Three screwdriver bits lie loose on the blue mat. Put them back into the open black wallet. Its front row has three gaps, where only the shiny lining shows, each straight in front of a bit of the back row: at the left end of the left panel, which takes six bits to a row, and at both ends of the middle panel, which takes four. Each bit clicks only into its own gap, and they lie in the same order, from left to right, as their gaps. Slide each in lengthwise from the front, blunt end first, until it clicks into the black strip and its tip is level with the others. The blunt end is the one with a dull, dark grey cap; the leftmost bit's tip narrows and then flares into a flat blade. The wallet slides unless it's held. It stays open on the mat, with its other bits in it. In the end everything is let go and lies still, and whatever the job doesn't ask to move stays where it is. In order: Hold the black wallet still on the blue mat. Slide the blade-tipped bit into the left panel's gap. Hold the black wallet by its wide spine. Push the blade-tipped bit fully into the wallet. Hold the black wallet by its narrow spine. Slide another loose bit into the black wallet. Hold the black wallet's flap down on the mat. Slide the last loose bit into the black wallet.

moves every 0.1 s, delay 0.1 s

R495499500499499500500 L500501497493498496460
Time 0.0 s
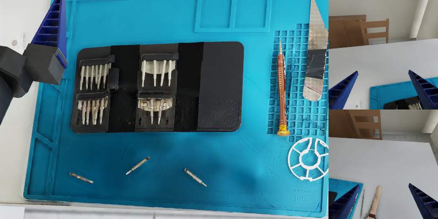C568 R508672326493555583600501508104e511672220 L405674333524525594597499475104e377670205

R489498500498498500500 L501502494486496491460
R482500500497496501460e517496508 L502499493486495490460e494502518
R478504500497496501460e521495507 L502502491485495490460e487500519
R476509499496495499460 L502506489485495492460
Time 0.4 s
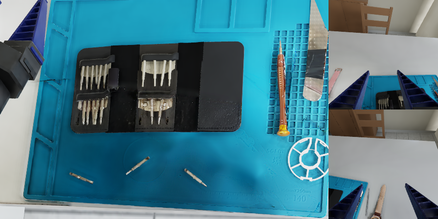C568 R503672326489557581599503511079e514671222 L405677330523541588597482484050e378671210

R472511499495494500460 L502506488486494492471
R469512500495493501460e511496511 L502509487485493492487e493500517
R467513500495493501460e515494512 L502509486485492492500e487498519
R468515500495493501476 L503510485486492493500
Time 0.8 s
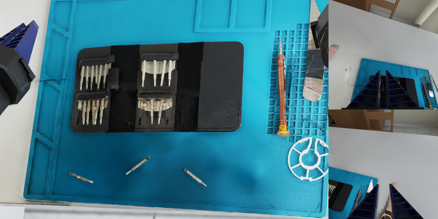C568 R491677326482563576598505519015e517669226 L406681324520558579595468500014e377672217

R466515499495492502495 L504511485487492493500
R477510499497495501500e511495510 L503507491492495496500e488497511
R478510500497495501500e514493512 L501507492492495496500e482495512
R472514500496493500500 L502512487488493496500
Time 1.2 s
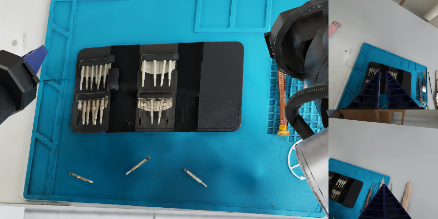C568 R480682325474566570596509527000e519668230 L406685319518570570591461516013e375671222

R476511500497495501500 L502510490490494497500
R475511499497494502500e503496511 L504509490491494496500e491497511
R471514499496493502500e504494514 L503513486489491495500e487495512
R478512500497495500500 L501510489491494498500
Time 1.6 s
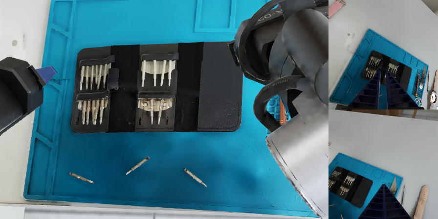C568 R468687325467569564593513535000e520667234 L407690314515579560586459532013e373671227

R477512500497494501500 L502510489490494498500
R470514499496493503500 L503513487488491496500e496497512
R477512499497495502500e501495511 L502510490491493497500e488495510
R476512499497495502500e504493513 L500511489491493499500
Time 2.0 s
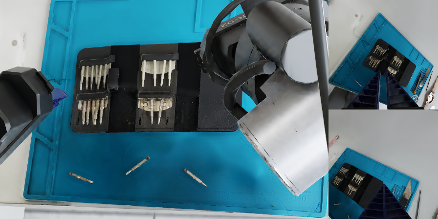C568 R458693325459571558589517542000e518666238 L408694309513587548579462547013e371669232

R473516500497493502500 L502513486488490498500
R479512499498495501500 L503509491491493498500e474486517
R480512499497495501500 L498510492491493501500
R473514500497493503500e496494514 L502513488488489499500
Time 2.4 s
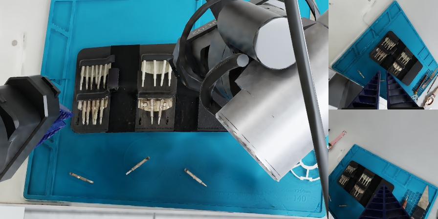C568 R448698325453572551585521548000e517664242 L408699304510592537571468562013e365665238

R482510500498496502500e503493512 L500509492492494500500
R487510500499497500500 L499507493492493501500e487486516
R482510500499495501500 L500509491490490500500e486483520
R484509498498496502500 L499507495493493501500
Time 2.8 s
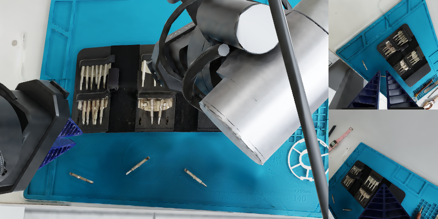C568 R440702325448572546581525553000e516662246 L409703300506597524561477576013e359660245

R488508500498497502500 L500507495493493501500
R488507500499497501500e503493510 L501506494492493500500e495489515
R490506500499498501500e505492511 L499505497493494501500e494488514
R494506500 L499504498495495501500
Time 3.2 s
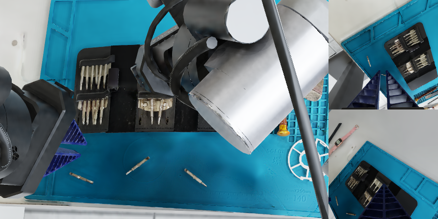C568 R434705325444571542578528556000e515661249 L409706297504599513553487584013e357656251

R497504500 L500503499497497501500
R496502500500498500500 L500502498496496501500e495490510
R495503500e504494507 L501502498495494501500e494487514
R495503500499499501500e504494507 L498503500495494501500
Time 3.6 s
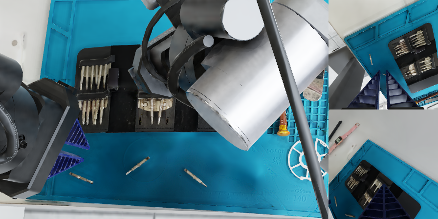C568 R432707325443571541577529558000e515660250 L409707296502600507547493588013e357653254

R497505500 L499504499495495501500
R497504501500499500500 L500503499495494501500e499490512
R497502499 L501501499497497500500e496489510
L498500501
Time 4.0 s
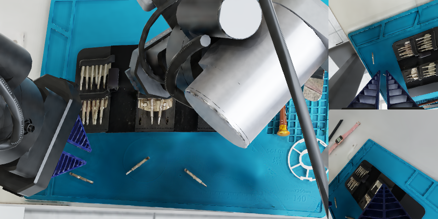C568 R431708325442571539576530558000e515658252 L409708296501600501540499592013e356650258

hold
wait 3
R498503499 L498504496
R498505498 L495507491
R499508498 L494511488e487491496
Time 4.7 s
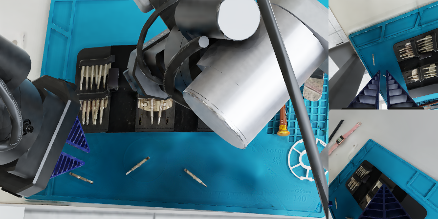C568 R430709325441571539575530559000e515659252 L409709295500600500540499592013e355649258

R500509499 L495512490e486488499
R500508498e505497503 L496510492
R501505499e506495504 L498506494
R502504500 L498506497e494490504
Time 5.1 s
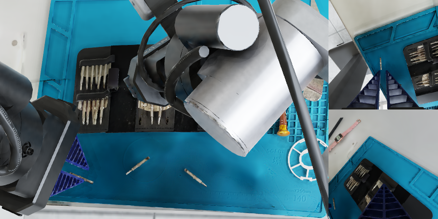C568 R430712324441571539575530559000e515658252 L407713291500600500540500592013e350646256

R501504500 L499507499e494488507
R501504500 L498506499
R501504500 L499506498
R501504500 L498505499
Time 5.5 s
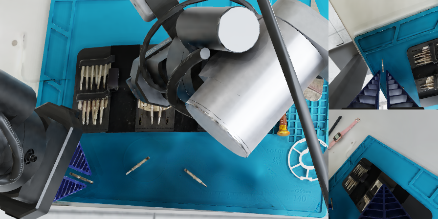C568 R430713324441571539575530559000e516658252 L407715290501600500541499591013e349644257

R501504500e504496504 L499505499e498493505
R501504499e505496504 L499504500e498492506
R502504501 L498503501
R501503501 L499503501
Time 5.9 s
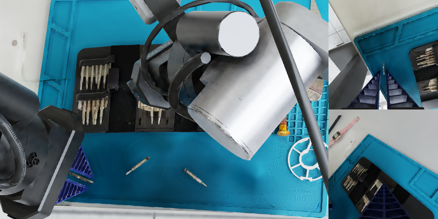C568 R430714324441571539575530559000e517657253 L406717290501600500541499591013e348642258

R501502500 L499502501
R501502500 L499502501
R501502500 L499502501
R502502500 L499502501
R502502500 L499502501
R501502500 L499502501
R501501500 L499502501
R501501500 L499502501
R501501499 L499502501
R501501499 L499502501
R501501500 L499502501
L499502501
L499502501
L499501501
L499500501
L499500500500499501487
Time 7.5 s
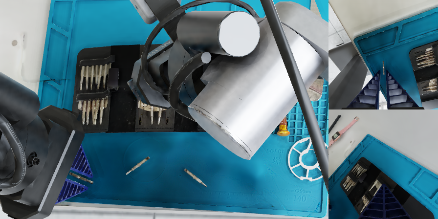C568 R430714324441571539575530559000e517657253 L406717290501600500541500591014e348642258

L499500500500499501487
L500500502
hold
hold
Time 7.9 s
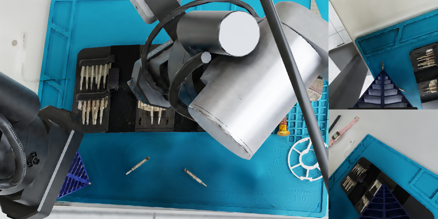C568 R430714324441571539575530559000e517657253 L406717290500600500540500592001e348642258

hold
L500497500
L500493500
L500489500500508500500e496487508
L499488501500516500500e496483510
L500493501500535500500
L500498500500550500500
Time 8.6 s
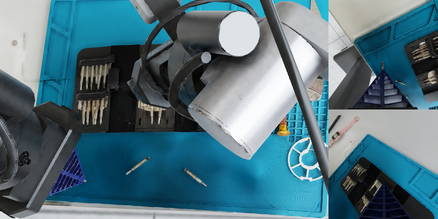C568 R430714324441571539575530559000e517657253 L406713290500600500558500581001e347638261

L499500501500552500500
L498500500500553500500
L497497506500533501500
L496495511500512501500
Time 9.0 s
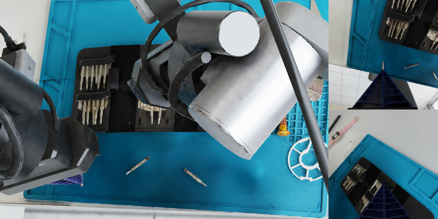C568 R430714324441571539575530559000e517657253 L407713290500600500598500519001e348633266

L495496519500510500500
L495498521500511500500
L497498515500507500500
L498500511500506500500
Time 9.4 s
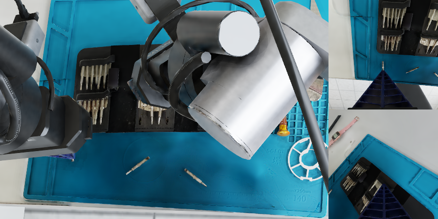C568 R430714324441571539575530559000e517657253 L405711297500600500600500503002e350631268

L498502511500507500500
L498501511500506500500
L498501509500505500500
L499501506500504500500
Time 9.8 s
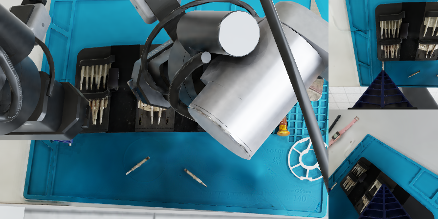C568 R430714324441571539575530559000e517657253 L404712302500600501600500493002e351630270

L500503504499503500500
L500504505499504500500
L499505505500504500500
L499504504500504499500
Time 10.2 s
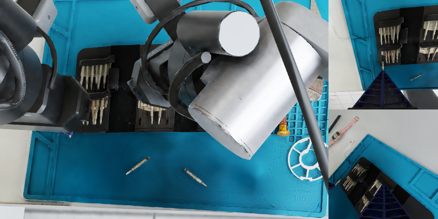C568 R430714324441571539575530559000e517657253 L403713304499600500599501487002e352630271

L499502502
hold
hold
hold
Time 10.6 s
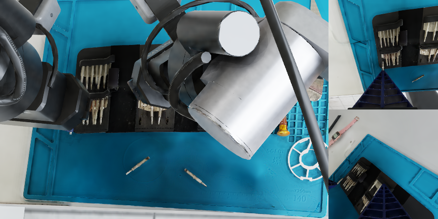C568 R430714324441571539575530559000e517657253 L403713305500600500599500484002e352631271

R501502499 L500503501500498500500
R501504499 L500506502500496500500
R501503500 L501506502
R501503499 L501505502
R501503499 L501503503
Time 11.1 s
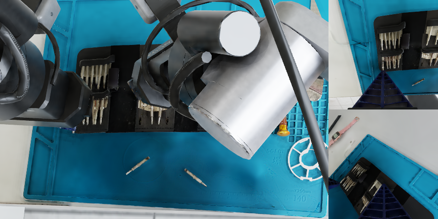C568 R430714324441571540575530559000e517657253 L403715306500600500599500488002e353631271

R501503499 L500502504
R501503499e504496503 L501501505
R501503499e504496504 L501500505
R501503499 L501500505
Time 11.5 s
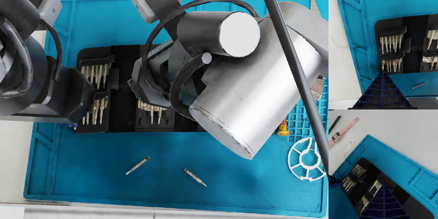C568 R430714325441570540575530559000e517656254 L403716307500600500599500488002e354632271

R501503499 L501499505
R501503498 L502499504
R501503498 L501499503
R501503498 L501500502
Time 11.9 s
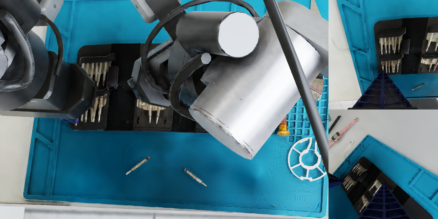C568 R430714325441570540575530559000e517656254 L404716308500600500599500488002e355632272

R501503498
R501503498
R501503498 L501499502
R501503498 L501499502
R501503498
R501503498
R501503498
R501503498
R501503498
R501503498
R500499498
R498494498
R491492498501493502500
R483491499502487504500
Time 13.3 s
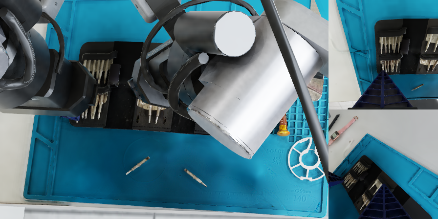C568 R429714324441571538574530560000e517655255 L404716309500600500599500488002e355632272

R481494504504487504500 L498501498
R480496504504488505500 L498501498
R482497502503490504500 L498501498
R488497503502495503500 L498500499
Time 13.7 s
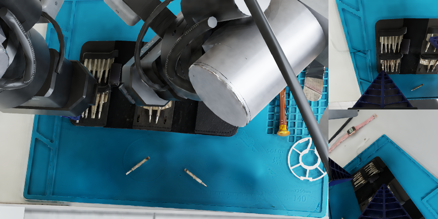C568 R423714324431567528560530574000e515653259 L404716309501600500599500488002e355632272

R490499502502495504500 L499500499
R491500502503494504500
R493500504503495503500
R492499503502496503500
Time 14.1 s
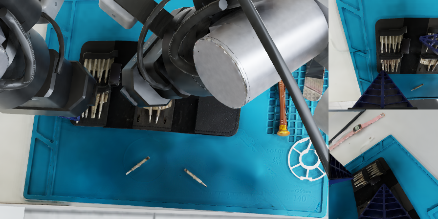C568 R420715323427564523551529581000e512652260 L404716309500600500599500488002e355632272

R494499502501497503500e497496505
R496500501e500496504
R499502502
R499503502
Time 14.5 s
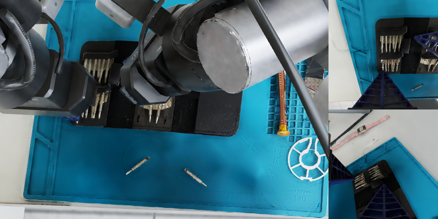C568 R418716324424562521547530583000e511651261 L404716309500600500599500488002e355632272

R500504501
R500504500
R501504500
R501504500
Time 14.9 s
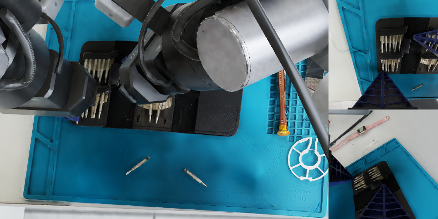C568 R418716324424561521547530583000e510651261 L404716309500600500599500488002e355632272

R501504500
R501504500
R501504500
R501504500
R501504500
R501503500
R501503500
R501504500
R501504499
R501503500
R501504500 L498501501500507500500
R501504499 L497501501500513500500
R501504499 L498500503500508500500
